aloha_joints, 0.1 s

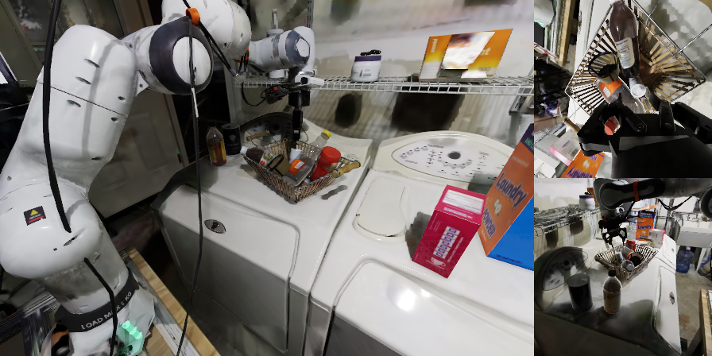R joints 0 37 0 -64 -8 87 63, 668 -32 147, -24 -13 -96, 84 47 -28, 59. Camera 44 -447 423, 63 58 -51, 66 -75 -4
[0.003, 0.638, 0.005, -1.113, -0.147, 1.511, 1.092, 0.70]

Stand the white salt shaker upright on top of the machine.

[0.000, 0.624, 0.007, -1.174, -0.143, 1.573, 1.100, 0.71]
